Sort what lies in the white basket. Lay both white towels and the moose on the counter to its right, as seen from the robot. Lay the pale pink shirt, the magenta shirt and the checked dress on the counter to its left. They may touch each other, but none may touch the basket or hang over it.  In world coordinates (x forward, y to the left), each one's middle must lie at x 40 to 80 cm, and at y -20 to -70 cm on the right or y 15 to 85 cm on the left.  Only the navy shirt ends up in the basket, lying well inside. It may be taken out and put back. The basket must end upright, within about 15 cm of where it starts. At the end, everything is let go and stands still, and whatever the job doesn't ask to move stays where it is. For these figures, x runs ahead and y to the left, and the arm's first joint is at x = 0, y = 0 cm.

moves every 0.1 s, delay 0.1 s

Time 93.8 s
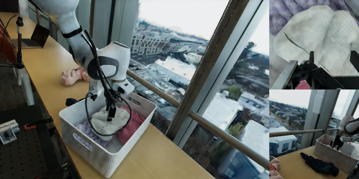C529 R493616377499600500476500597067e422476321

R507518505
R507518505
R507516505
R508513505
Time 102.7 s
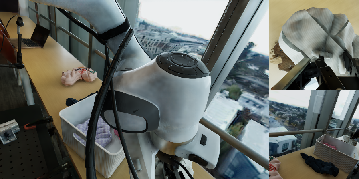C529 R544596306527595514476492597038e428473297

R500546493489500519490
R501547492489500517490
R501547491489500515490
R503533493491500510490
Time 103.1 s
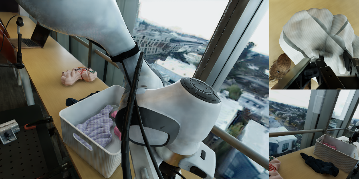C529 R542610305509599507475495597038e436481300

R504530494493501507490
R504525496494501505490
R503523496495501505490
R503516496495501504490
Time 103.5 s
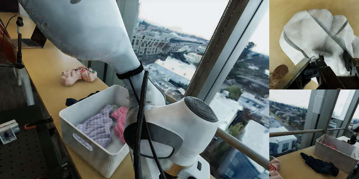C529 R542621304503600504474497597038e442488302

R503514496495502503490
R503511496496502502490
R502510496496502501490
R502509496496502501490
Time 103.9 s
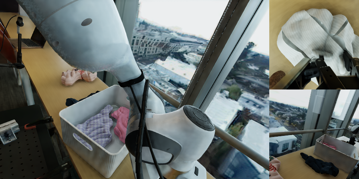C529 R542626304501600503474497597038e445492303

R503508497496502501490
R504508497496502500490
R504508497497502500490
R504508497497502500490
